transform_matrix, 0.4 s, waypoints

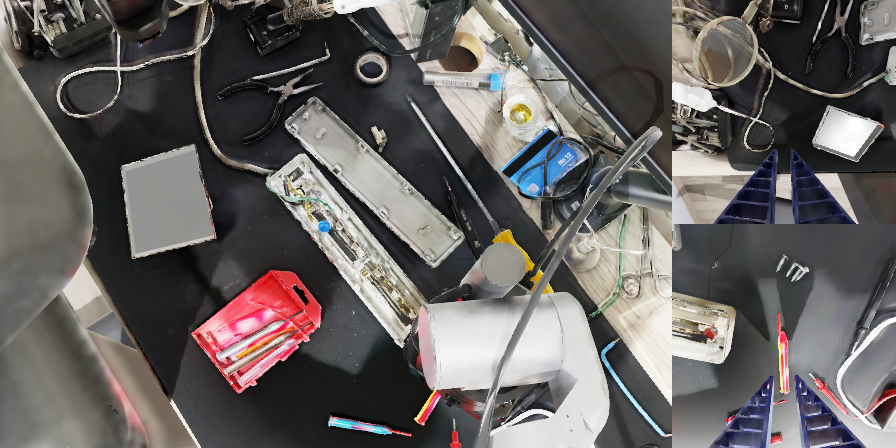R 304 -229 47, -1 0 -100, 35 -94 0, 23. L 237 270 154, 0 0 -100, 1 -100 0, 15. Camera 176 -200 951, 14 21 -97, 82 -57 0
right matrix: 0.938 0.347 -0.008 0.304 0.347 -0.938 -0.003 -0.229 -0.008 0.000 -1.000 0.047; gripper: 0.023
left matrix: 1.000 0.005 0.002 0.237 0.005 -1.000 0.001 0.270 0.002 -0.001 -1.000 0.154; gripper: 0.015

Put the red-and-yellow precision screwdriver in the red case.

right matrix: 0.939 0.345 -0.015 0.300 0.344 -0.939 -0.006 -0.231 -0.016 0.000 -1.000 0.014; gripper: 0.020
left gripper: 0.014
